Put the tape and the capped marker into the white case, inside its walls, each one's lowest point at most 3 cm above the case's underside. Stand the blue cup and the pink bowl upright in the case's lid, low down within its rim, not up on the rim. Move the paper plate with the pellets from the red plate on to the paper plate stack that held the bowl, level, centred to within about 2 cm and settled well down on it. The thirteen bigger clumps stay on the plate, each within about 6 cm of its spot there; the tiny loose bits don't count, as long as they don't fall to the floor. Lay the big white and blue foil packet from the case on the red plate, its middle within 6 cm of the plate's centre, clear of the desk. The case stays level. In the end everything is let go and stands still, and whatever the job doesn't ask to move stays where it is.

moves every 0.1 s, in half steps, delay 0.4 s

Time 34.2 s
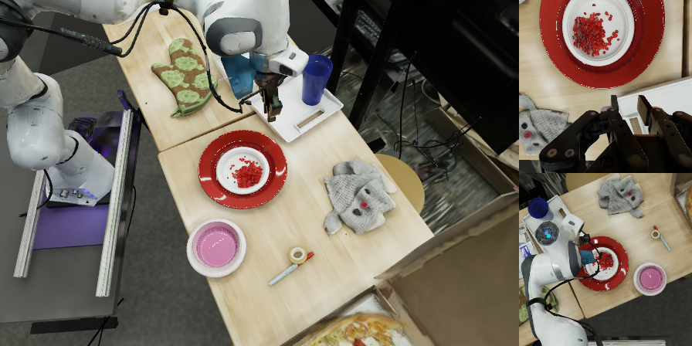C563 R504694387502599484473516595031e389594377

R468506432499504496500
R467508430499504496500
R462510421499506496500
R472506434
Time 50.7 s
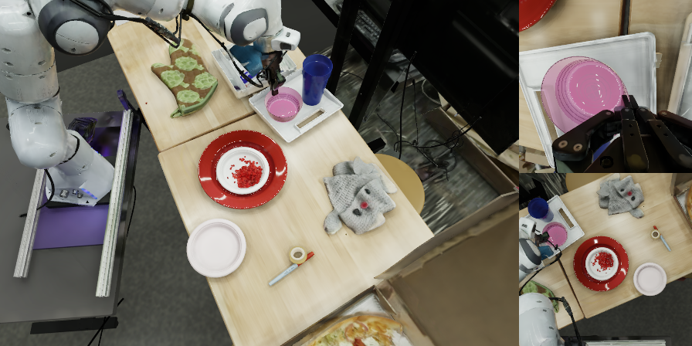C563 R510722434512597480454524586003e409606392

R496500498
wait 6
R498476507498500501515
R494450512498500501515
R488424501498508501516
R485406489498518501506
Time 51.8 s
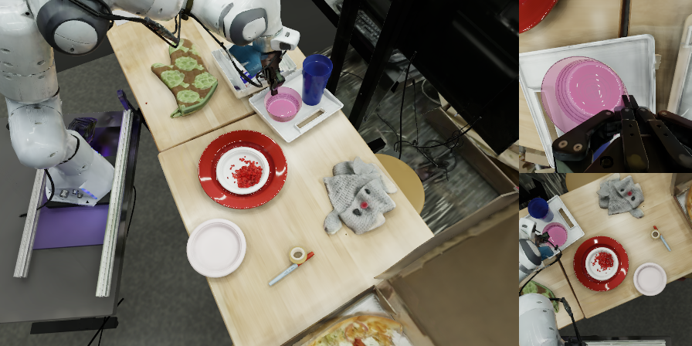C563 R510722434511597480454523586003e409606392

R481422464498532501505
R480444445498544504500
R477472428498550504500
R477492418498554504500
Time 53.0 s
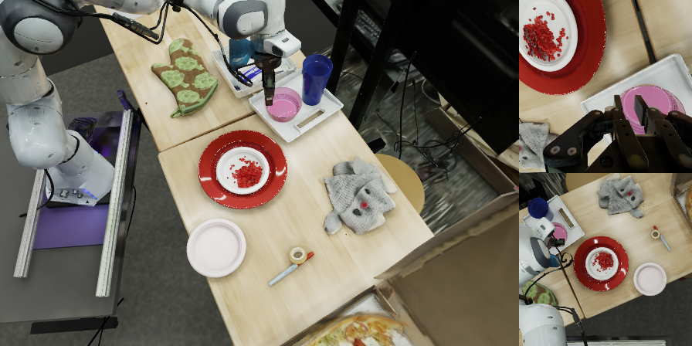C563 R504708410500596471500529596023e401600386

R474514430500556503500
R475516432501554502500
R479510454501540502500
R482514461501540502500
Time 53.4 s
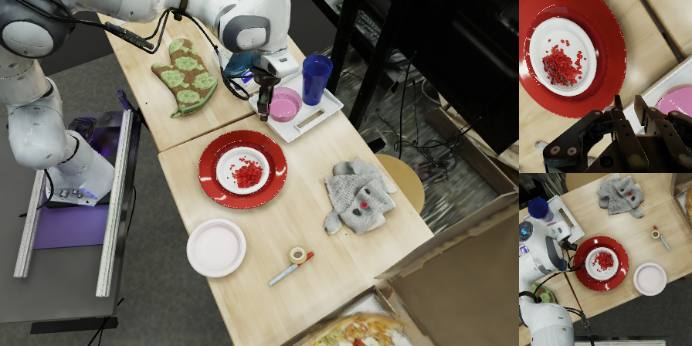C563 R501709397492595471526530592023e400599383

R482516469501538502500
R484516475502536503500
R487522482502526503500
R493526490502516503500
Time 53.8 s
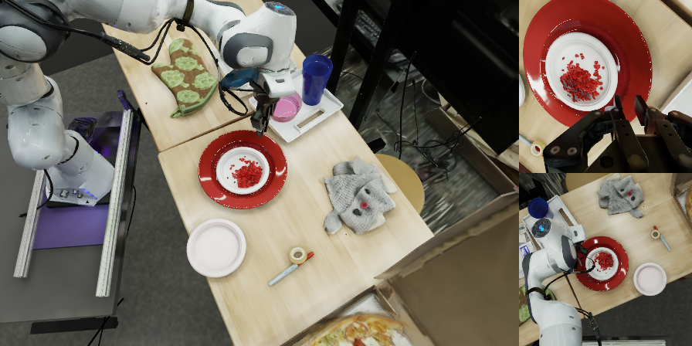C563 R499711387486595472545531584023e401599381

R496528498502510503500
R501530504501508502500
R506532505503506500500
R508532504503506500500
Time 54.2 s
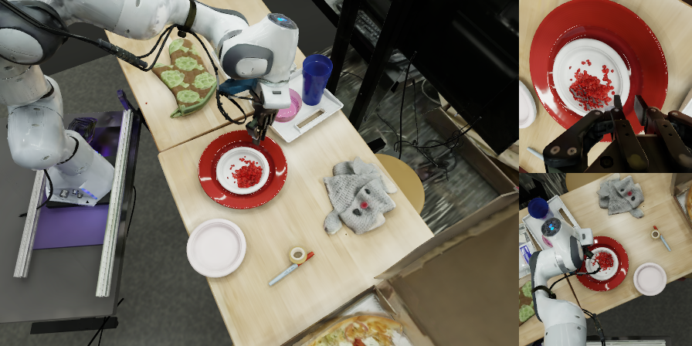C563 R497714382483595474556532577023e401599380

R512534503504506499500
R514532502503506498500
R515526504503504498500
R515520507
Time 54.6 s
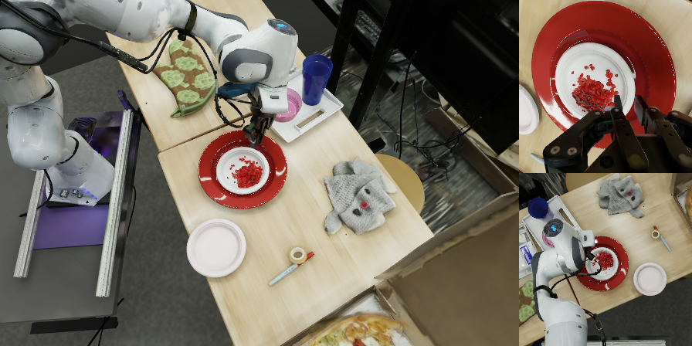C563 R495716382481594473556533576023e401599380

R515514507
R515512507
R515512507
R513512508
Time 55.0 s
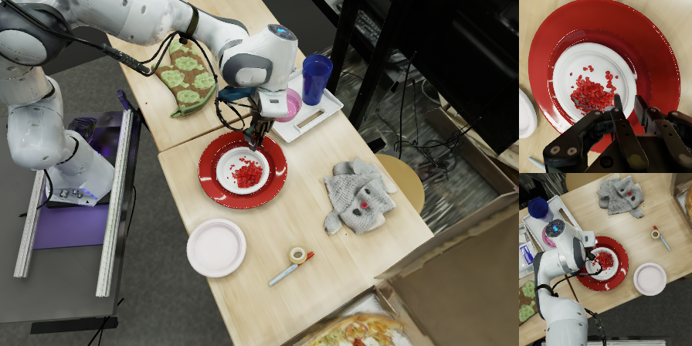C563 R495718381480594473557533575023e402600380

R509510506
R508506507
R506500505
R505496504
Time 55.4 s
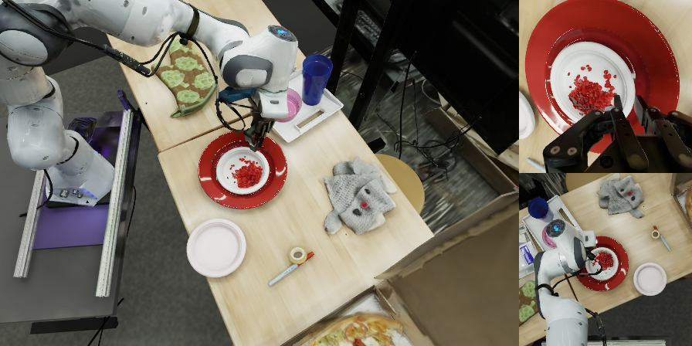C563 R496719381481595474558532575023e403600380

R502496503
hold
hold
R496498498
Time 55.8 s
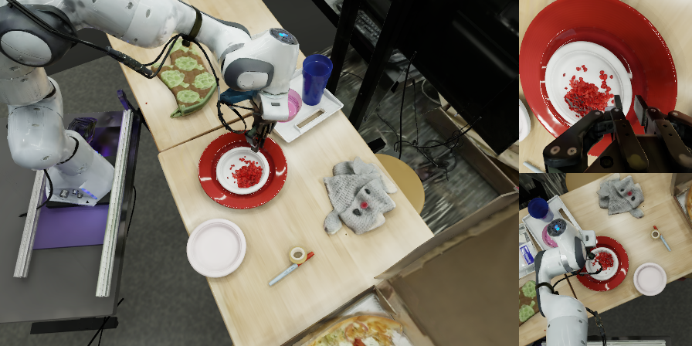C563 R496720382481595475558531575023e404601380

R496498498
R496498498
hold
hold
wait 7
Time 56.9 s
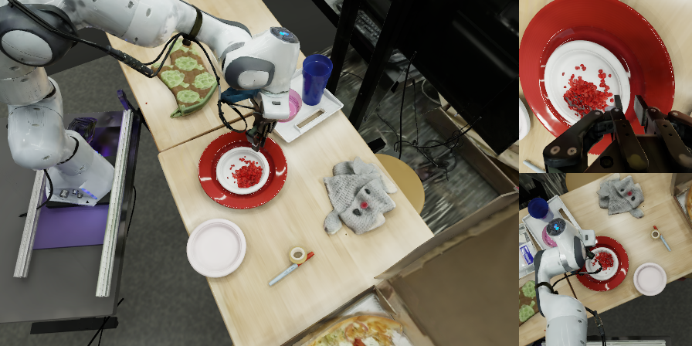C563 R497720382481595475558531575023e404601381

R500514497
R500528497
R499532496
R500534497
R503534498
R506528498
R508522497
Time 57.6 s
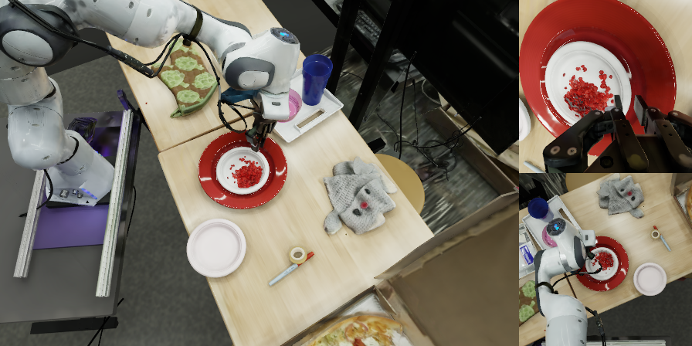C563 R496721382480595475558532575023e405601381

R505518494497500500500
R502516489492500503500
R499514486483500510500
R497510482475500516500
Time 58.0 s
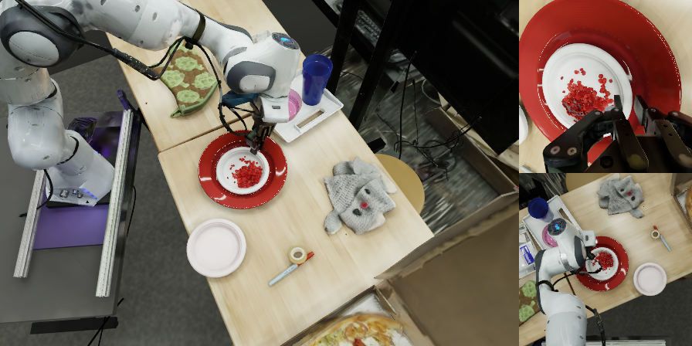C563 R495724382478594474557534575023e406602381

R501504482467498519500
R504502482464498521500
R509506481470498517500
R513510483477498512500
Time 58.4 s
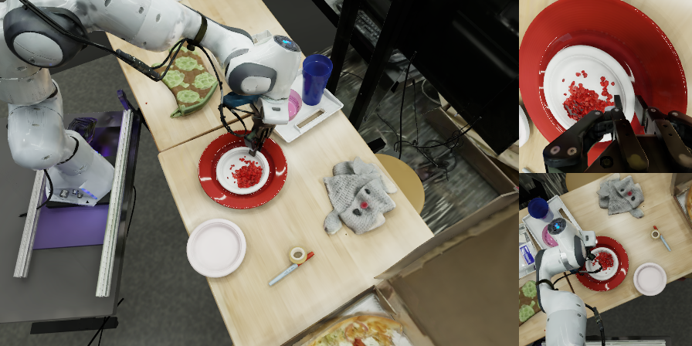C563 R494725381475593472556538573023e408603382

R514510482484498505500
R513506483488498501500
R512502486493498500476
R509500489493498500476
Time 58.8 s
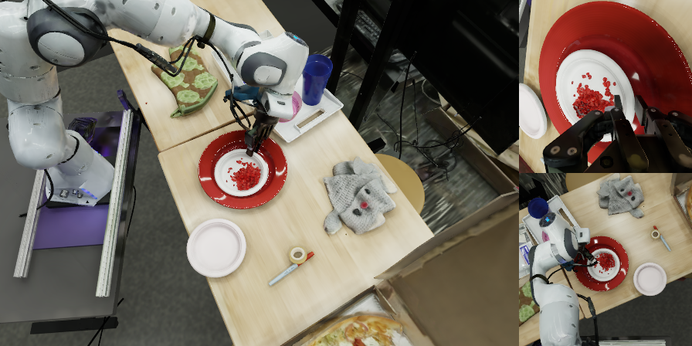C563 R492725380465584459551554567023e413607386

R509500489494498499481
R507502492494498499488
R505504494497498500488
R505504496497498500488
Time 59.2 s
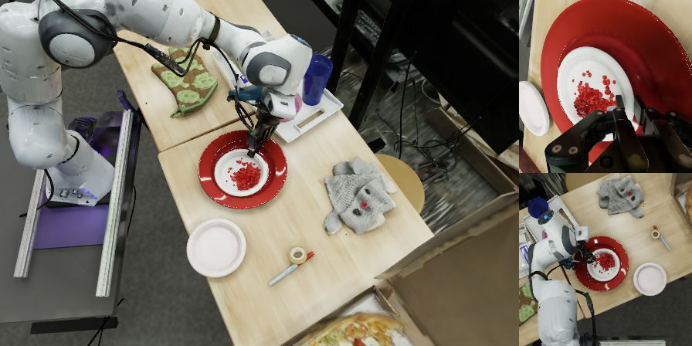C563 R493726379464583457550556565012e415609387

R503504498
R502504499
hold
hold
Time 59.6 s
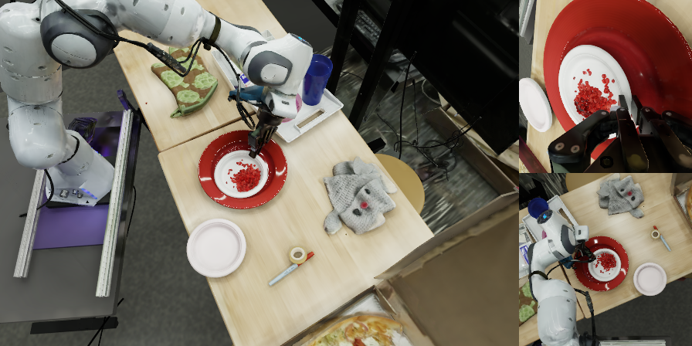C563 R493725378464582454550558564012e415610387

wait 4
R502482499498500501490
R502460499497500502490
R498442487494500505490
R490426475493500508490
R478436449495500506490
R468450429498500507490
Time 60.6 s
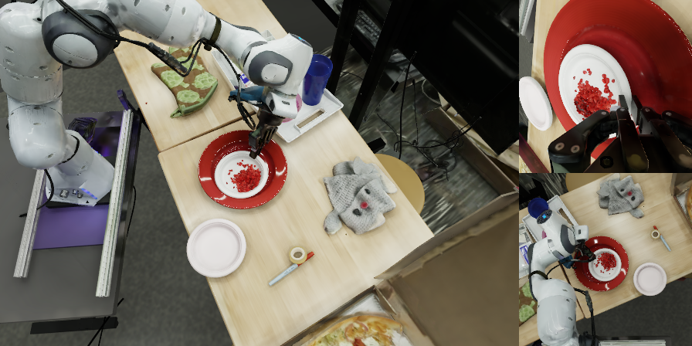C563 R494725377465581453550559564012e415610387

R463464428
R455476421502498506490
R450480418504496505490
R453484423504496502490
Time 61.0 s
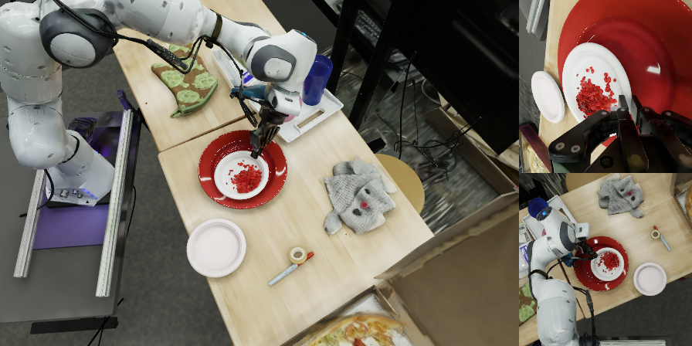C563 R495719373463579451550562561011e415609387

R455486421506496501490
R456486419507496500490
R457488425507494500490
R458488422507494500490
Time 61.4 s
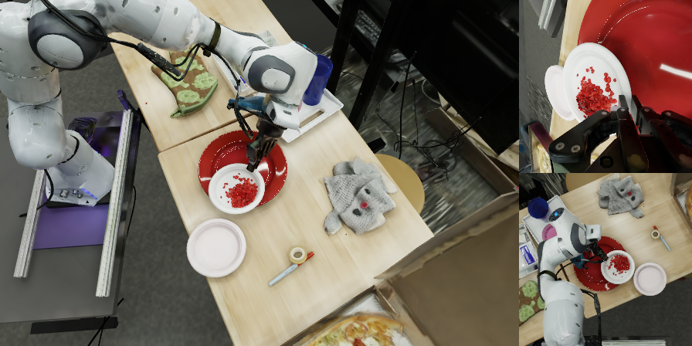C563 R491717359461576449549565559011e413607383

R457488420507494500490
R458488429507496500490
R458488429506496498490
R463488435508496497490
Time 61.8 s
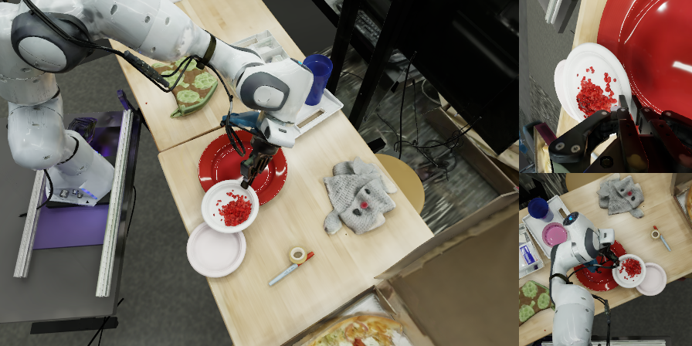C563 R487717346460576449548565558011e410605380

R464490444508494497490
R470490462509494499490
R473496473508494497490
R477500479508494497490
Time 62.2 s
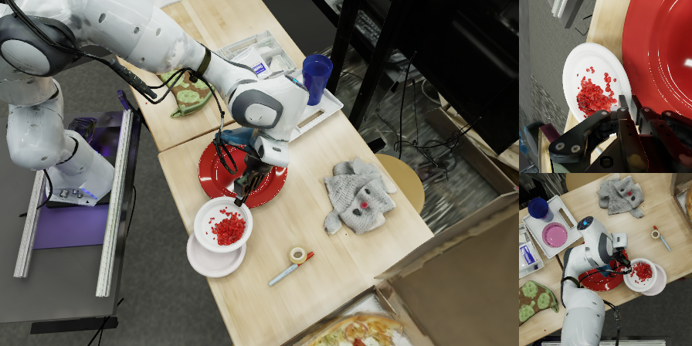C563 R483717334460576449548565558011e408603376

R480504483508494497490
R479502485508496497490
R483504490509496496490
R485506496509496496490
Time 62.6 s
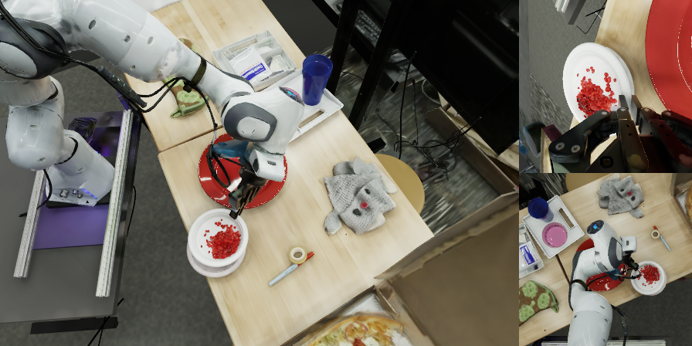C563 R481717327460576449549565559011e407602374

R486508501511494495490
R487510502511494495490
R485508503511496495490
R486502505510496497490
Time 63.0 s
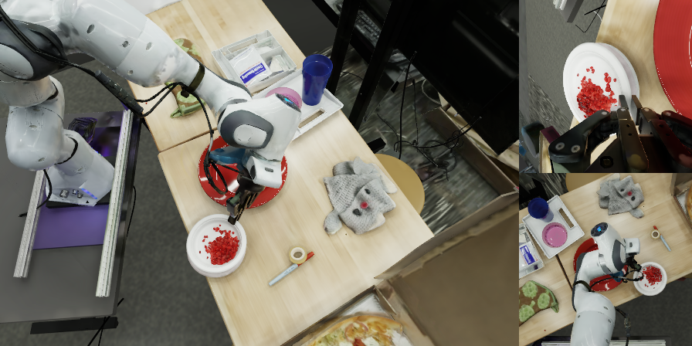C563 R480720325461577450549564559011e406602373

R486496505509496499490
R488494507509496499490
R489492508508498497490
R489492508508498497490
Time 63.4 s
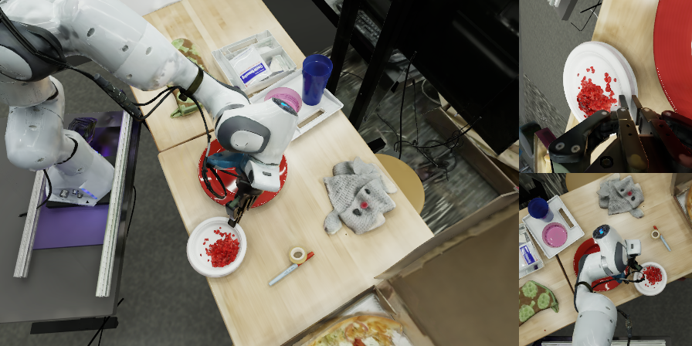C563 R480722324462579451550562561011e406602373

R489492508508498497490
R489492508508498497490
R490494507506498498490
R493496508
